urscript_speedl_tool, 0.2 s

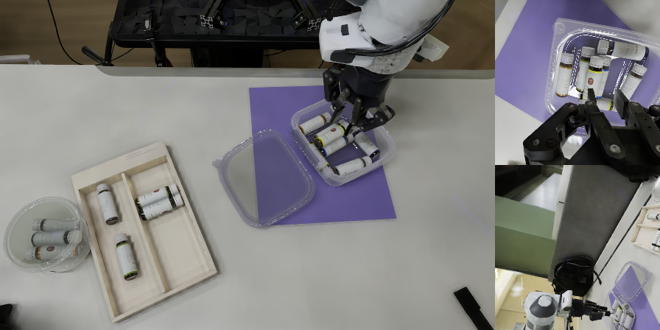R 183 526 365, -4 100 -2, 66 1 -75, 31. Camera 617, 1 89 46, 100 -1 0

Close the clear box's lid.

speedl(in_tool([-0.090, 0.046, -0.053, 0.12, 0.21, -0.66]), a=5)
rq_move(255)
